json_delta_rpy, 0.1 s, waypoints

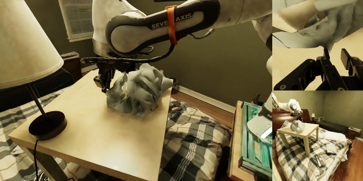R 664 422 502, 20 5 -98, -25 97 0, 28. Camera 267 732 818, 49 -66 -57, -82 -57 -4

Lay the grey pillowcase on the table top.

{"arm": {"position": {"x": 0.1, "y": -0.5, "z": 0.7}, "rotation": {"roll": 0.2, "pitch": -0.1, "yaw": -0.3}, "grip": 0.45}}
